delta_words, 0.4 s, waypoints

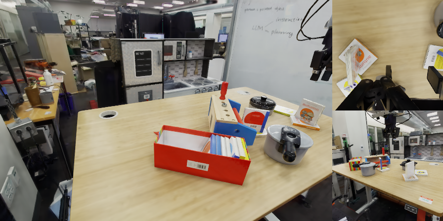R 578 147 587, -6 100 -5, -95 -7 -29, 56. Camera 392, 1 45 89, 100 -2 0

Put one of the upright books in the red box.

R right 105 down 89 away 84 tipaway 3 cw 1 tipright 3 close 1
